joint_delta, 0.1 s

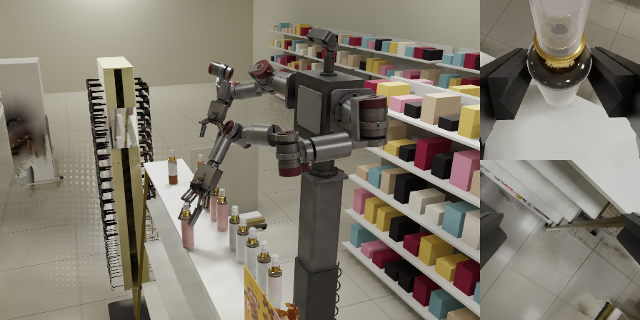R joints 136 -27 -86 -122 84 130 13, 323 -468 134, 32 1 -95, 60 -78 20, 82. L joints 4 79 5 -65 -53 85 -101, 619 269 109, 54 27 -79, 44 -90 -1, 40. Camera 942 1675 848, -32 -88 -34, -94 34 0

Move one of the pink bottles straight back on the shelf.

L502502503507500493501460
